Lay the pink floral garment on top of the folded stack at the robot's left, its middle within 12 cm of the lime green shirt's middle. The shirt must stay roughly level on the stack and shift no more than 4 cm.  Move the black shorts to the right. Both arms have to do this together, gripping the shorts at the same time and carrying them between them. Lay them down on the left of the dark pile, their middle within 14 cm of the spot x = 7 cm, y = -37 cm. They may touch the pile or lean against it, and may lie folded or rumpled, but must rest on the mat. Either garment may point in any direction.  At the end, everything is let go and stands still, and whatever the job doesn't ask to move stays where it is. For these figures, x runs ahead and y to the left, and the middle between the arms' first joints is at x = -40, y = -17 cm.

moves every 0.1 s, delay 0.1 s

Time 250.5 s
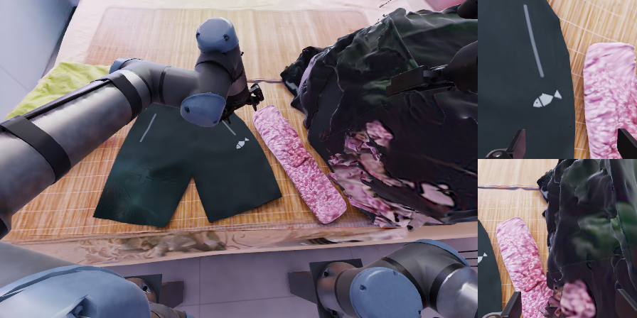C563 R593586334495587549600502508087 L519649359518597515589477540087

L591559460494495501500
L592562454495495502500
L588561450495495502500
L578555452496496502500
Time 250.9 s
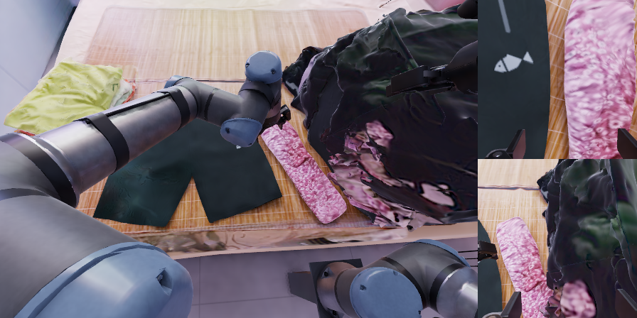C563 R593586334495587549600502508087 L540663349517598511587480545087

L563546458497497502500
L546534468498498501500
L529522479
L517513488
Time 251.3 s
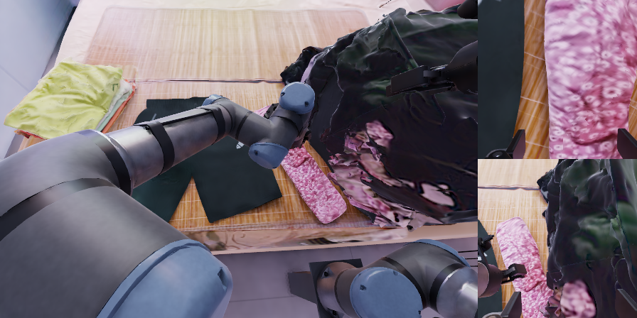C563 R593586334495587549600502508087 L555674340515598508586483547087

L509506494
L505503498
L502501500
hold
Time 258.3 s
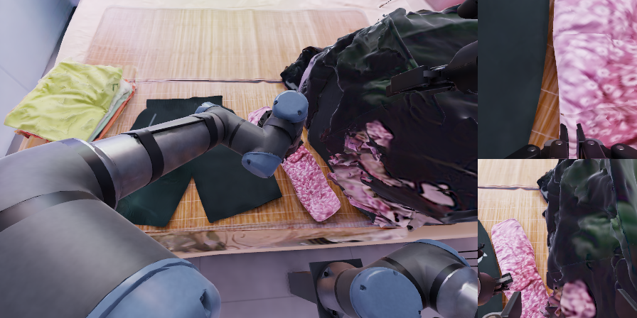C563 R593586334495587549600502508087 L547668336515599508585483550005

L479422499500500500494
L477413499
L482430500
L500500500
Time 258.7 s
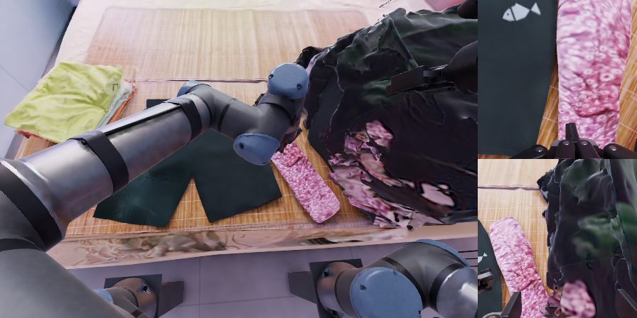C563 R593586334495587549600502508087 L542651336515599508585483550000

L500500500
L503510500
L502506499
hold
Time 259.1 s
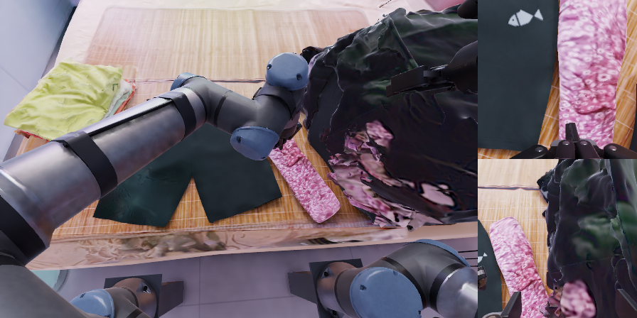C563 R593586334495587549600502508087 L542651336515599508585483550000

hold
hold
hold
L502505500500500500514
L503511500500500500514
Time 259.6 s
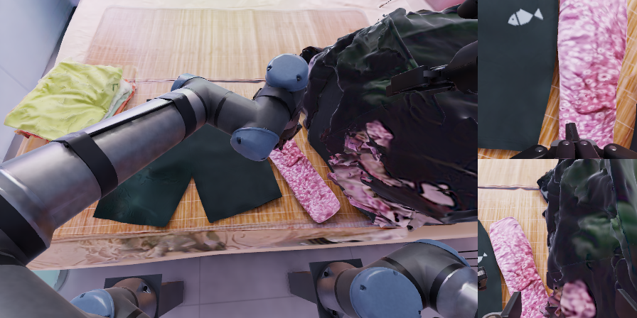C563 R593586334495587549600502508087 L542651336515599508585483550000

L505516499500500500514
L506520499500501500514
L506522499500501500505
L506522499
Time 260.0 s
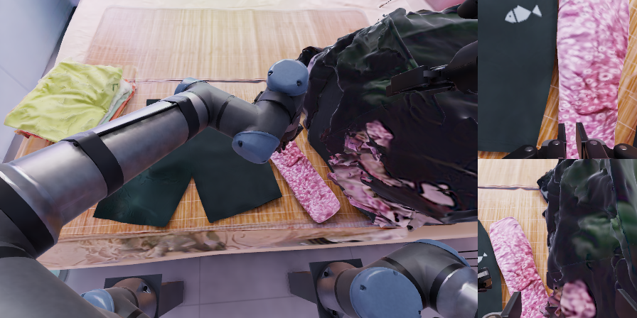C563 R593586334495587549600502508087 L543655336515599508585483550014

L506523499500501500515
L506523499500501500515
L506523499500500500515
L506523499500500500515
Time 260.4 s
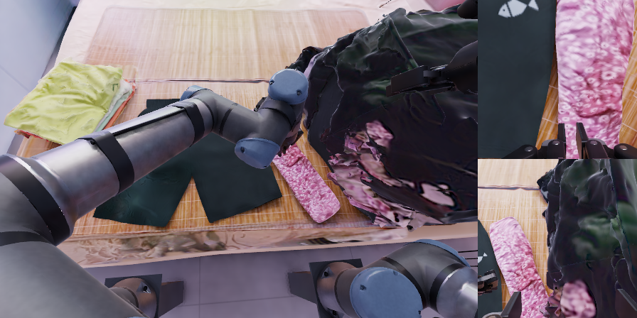C563 R593586334495587549600502508087 L544660335515599508585483549024

L506522499
L505520499
L504518499
L504516499500501500514
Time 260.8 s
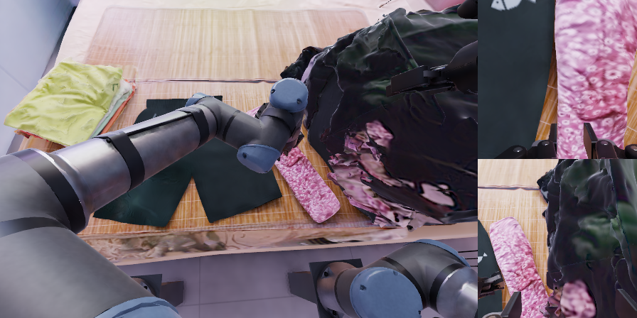C563 R593586334495587549600502508087 L546665335515599508585483549029

L504514499500501500514
L503513499500501500514
L503512500500501500514
L503511500
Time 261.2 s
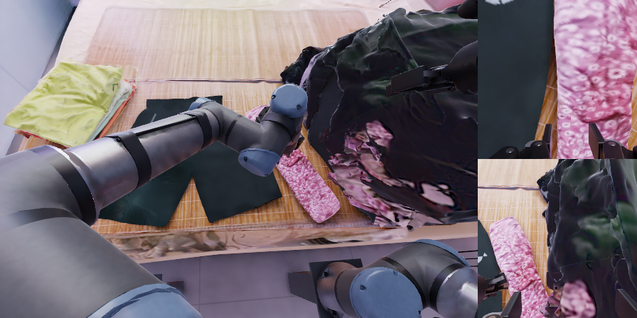C563 R593586334495587549600502508087 L547669335515599508586483549043

L503510500
L503509500
L502508499
L502508499
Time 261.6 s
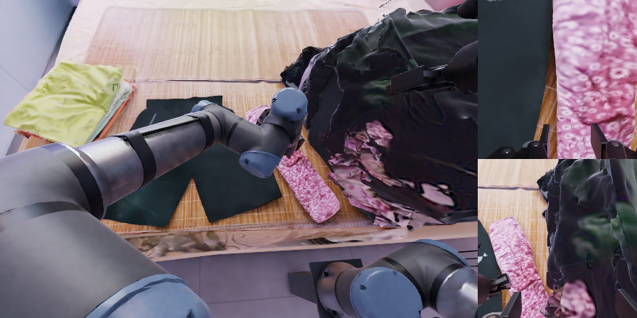C563 R593586334495587549600502508087 L547671335515599508586483548043

L502507499
L502506500
L501506500
L501505500
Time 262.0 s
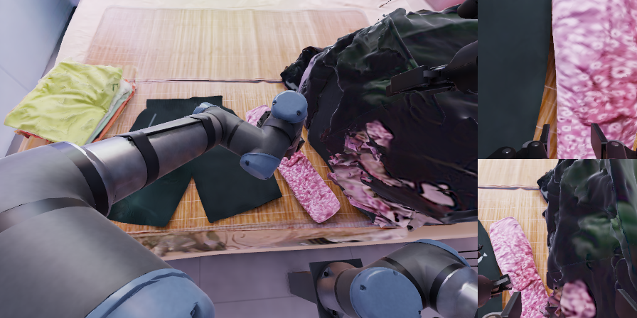C563 R593586334495587549600502508087 L548673335515599508586483548043

L501505500
L501504500
L501504500
L501504500
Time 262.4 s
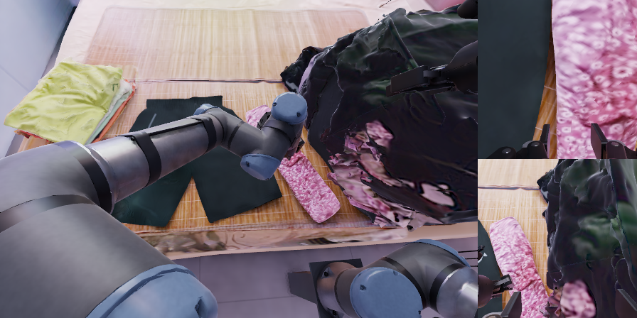C563 R593586334495587549600502508087 L548674335515599508586483548043

L501504500
L501504500
L501504500
L501504500
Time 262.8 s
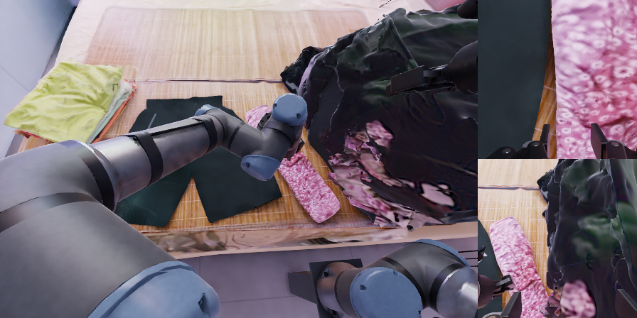C563 R593586334495587549600502508087 L548675335515599508586483548043

L501504500
L501503500
L500502500
hold
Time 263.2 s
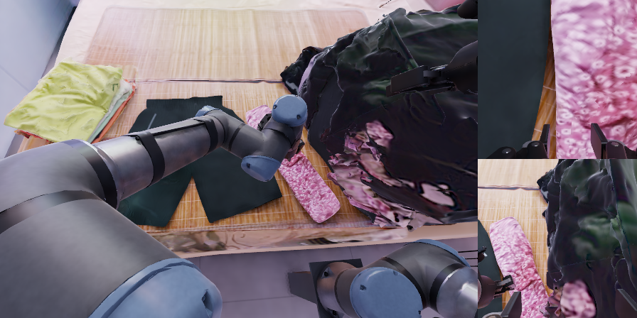C563 R593586334495587549600502508087 L549676335515599508586483548043

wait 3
L500504500
L501508501
L501512501
L501514502
L501515502
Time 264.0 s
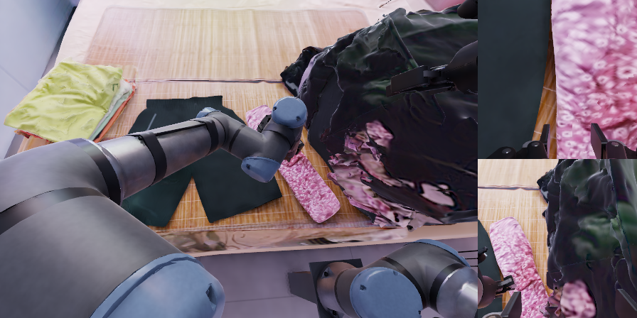C563 R593586334495587549600502508087 L549678335515599508586483548043

L501513501501500500500
L501514501
L502514501
L502515501
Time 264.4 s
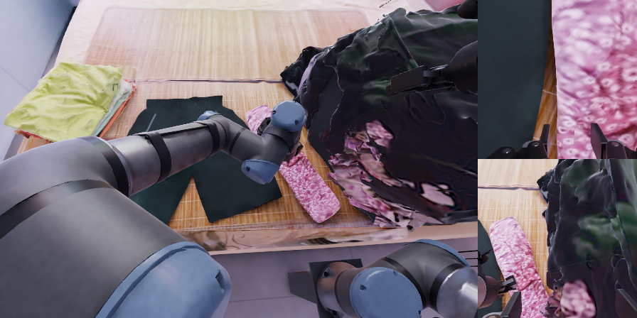C563 R593586334495587549600502508087 L549681335515599508586483548043

L502515501
L502513500
L501512500
L501512500
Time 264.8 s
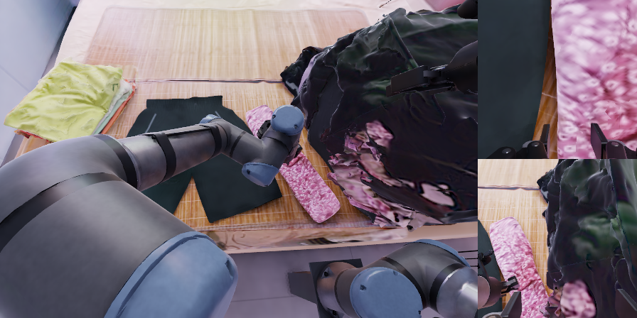C563 R593586334495587549600502508087 L549685335515598509586483548043

L501512500
L501511500
L501511500
L501510500
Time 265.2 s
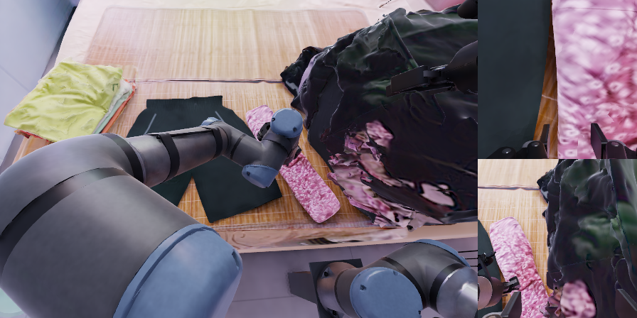C563 R593586334495587549600502508087 L549687336515598509586483548043

L501508500
L500500500
L500500500
L499499499
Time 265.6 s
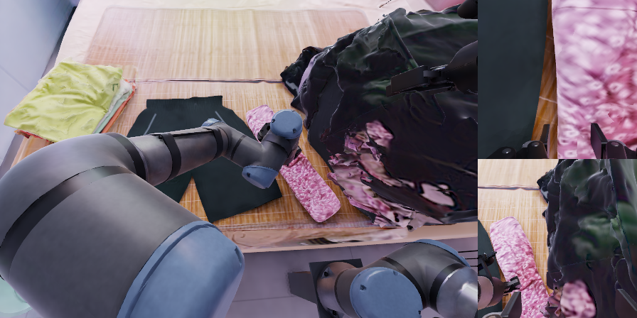C563 R593586334495587549600502508087 L550688336516598509586482548043

L499498499
L499497499
L499497499
L500496500
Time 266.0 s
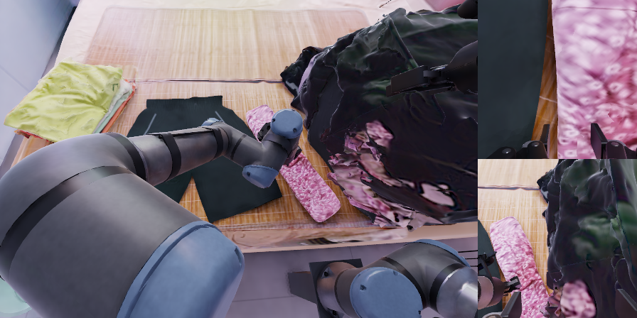C563 R593586334495587549600502508087 L550687336515598509586482548043

L500496501
L501496501
L501496501501500500460
L501496501501500499460
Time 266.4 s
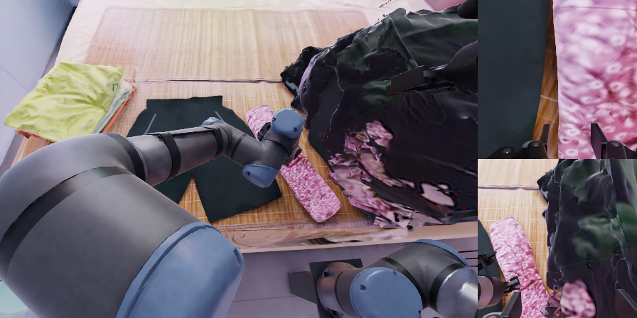C563 R593586334495587549600502508087 L550687336515599508586483548043

L501497501501500499460
L501497501
L500499500500500500469
L500500500500500500482
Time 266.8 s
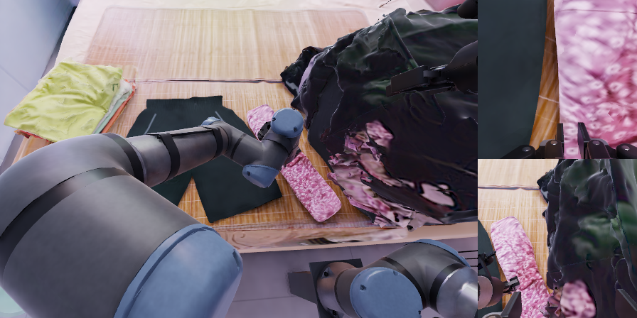C563 R593586334495587549600502508087 L550686336516598509586482548010

L500500500500500500489
L500500500500500500490
L500500500500500500490
hold
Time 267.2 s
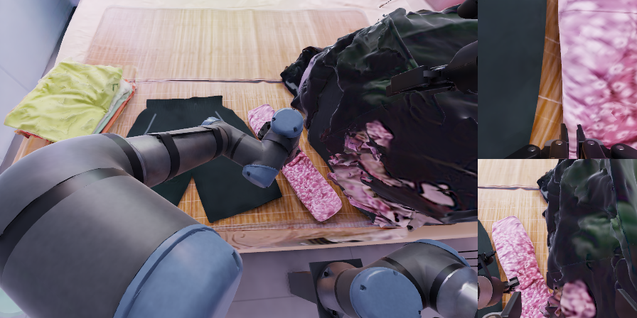C563 R593586334495587549600502508087 L550686336516598509586482548010

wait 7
L497495500
L495489499
L491479499
L487471499
L484461499
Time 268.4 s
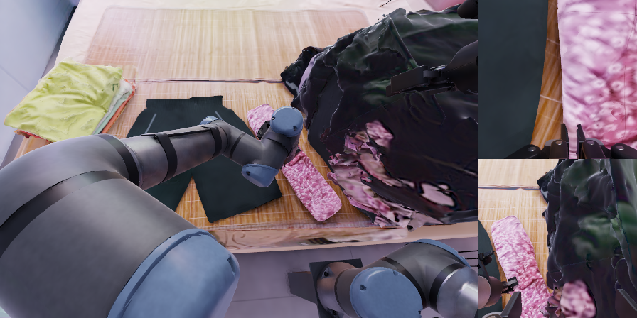C563 R593586334495587549600502508087 L549683336516598510586482548010

L482453498
L479444498
L478438498
L477430498
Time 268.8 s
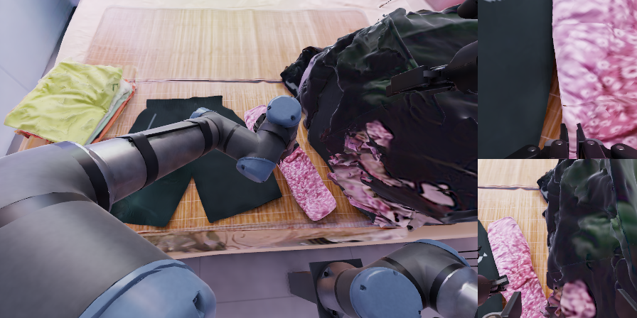C563 R593586334495587549600502508087 L544672335515598509586482548010

L478423499
L477417499
L476413498
L481432498
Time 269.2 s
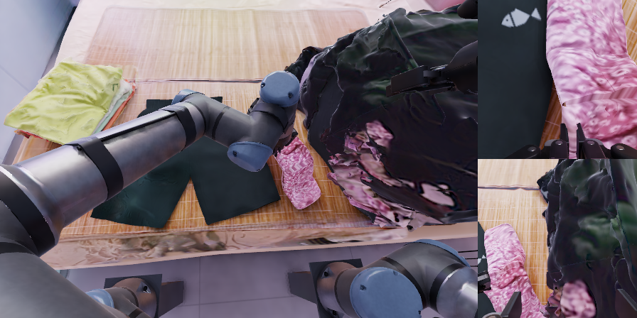C563 R593586334495587549600502508087 L539654335515598509586482548010

L478429498
L475426498
L468419498
L474434498
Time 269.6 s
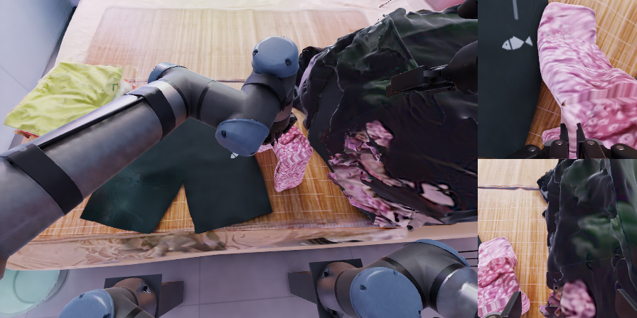C563 R593586334495587549600502508087 L533636335515598509586482548010

L469431497
L463430496
L456425496
L463440497
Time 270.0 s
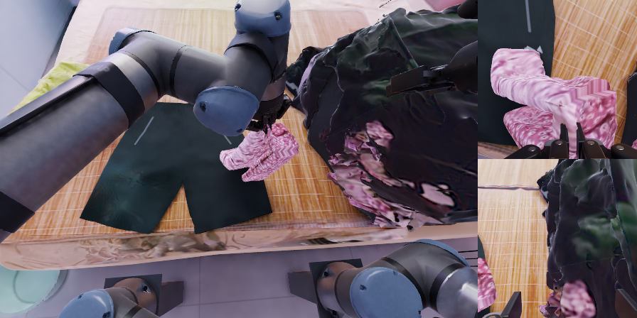C563 R593586334495587549600502508087 L525620334515598509586482548010

L459440496
L455440496
L463453496
L473466497
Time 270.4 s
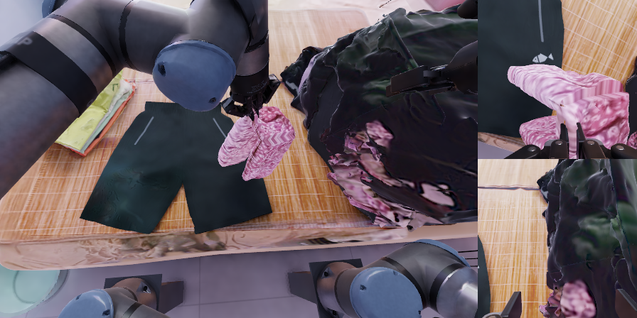C563 R593586334495587549600502508087 L515606333515598509586482548010

L484479498
L492489499
L496494499
L498496500
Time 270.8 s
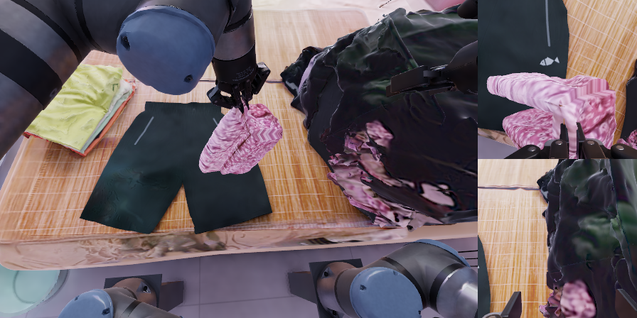C563 R593586334495587549600502508087 L511601333515598509586482548010

L500499500
hold
L502501500
L502502500
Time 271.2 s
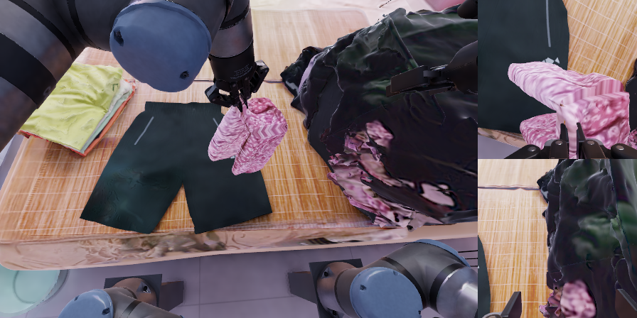C563 R593586334495587549600502508087 L511600333516598509586482548010

L502502500
L501502500
hold
hold
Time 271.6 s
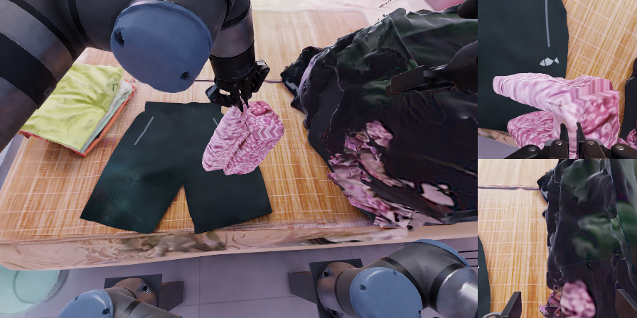C563 R593586334495587549600502508087 L511600333516598510586482548010

hold
hold
hold
hold
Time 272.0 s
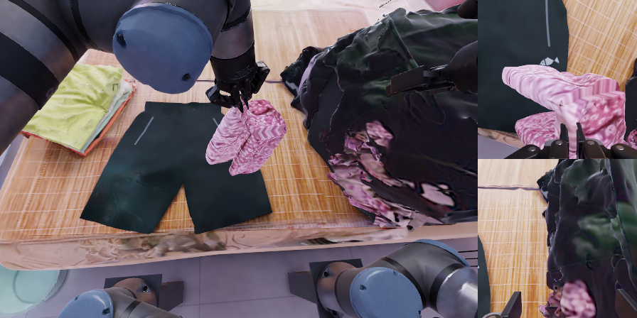C563 R593586334495587549600502508087 L511601333516598509586482548010

hold
hold
hold
hold
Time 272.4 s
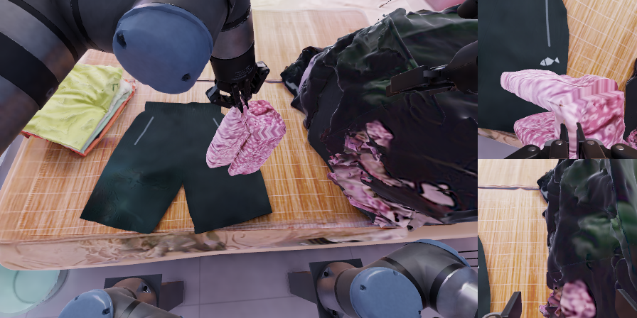C563 R593586334495587549600502508087 L511601333516598509586482548010

hold
hold
hold
hold
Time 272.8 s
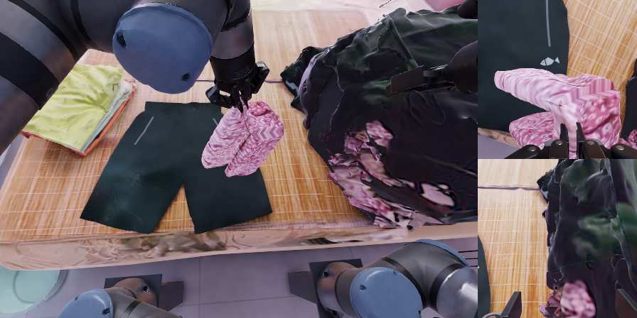C563 R593586334495587549600502508087 L511601332516598509586482548010

hold
hold
hold
hold
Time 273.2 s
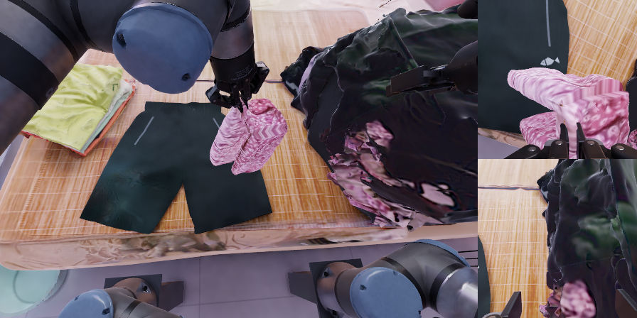C563 R593586334495587549600502508087 L511601332516598509586482548010

hold
hold
hold
hold
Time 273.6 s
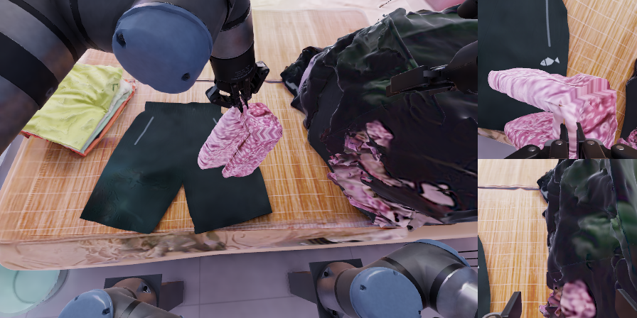C563 R593586334495587549600502508087 L511601333516598509586482548010

hold
hold
hold
hold
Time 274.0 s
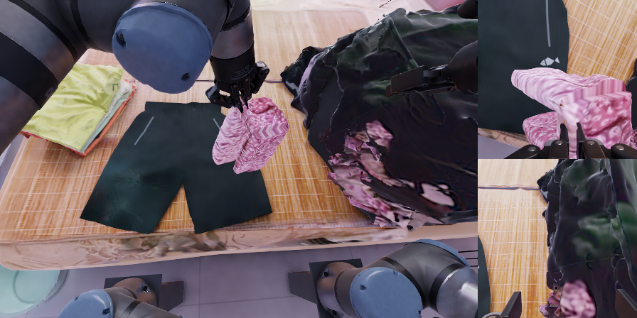C563 R593586334495587549600502508087 L511601333516598509586482548010

hold
L496499512501497500490
L481496543503487499490
L456492589507473498490
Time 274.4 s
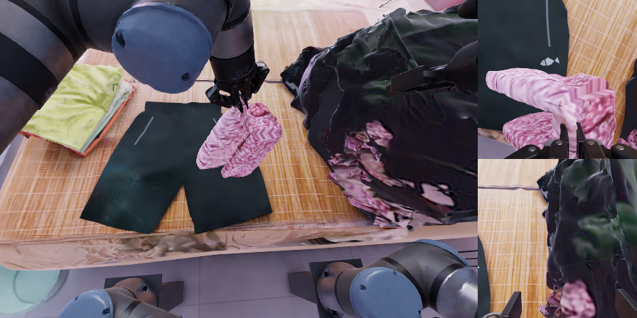C563 R593586334495587549600502508087 L511600334516598510585481549010

L420490639511457497490
L427492623509462498490
L441494593507471498490
L411494613510462497490
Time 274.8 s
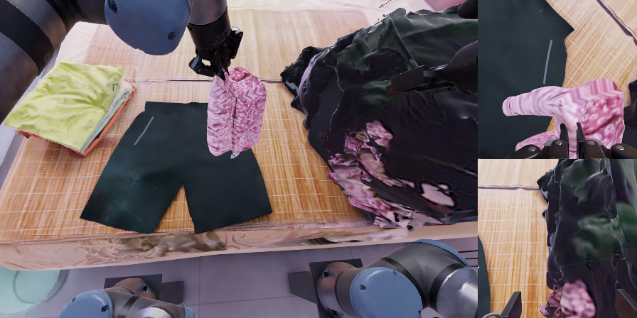C563 R593586334495587549600502508087 L495598362513597522567476570010

L428496586508471498490
L378494623512455496490
L399496597510464497490
L420498573508472498490
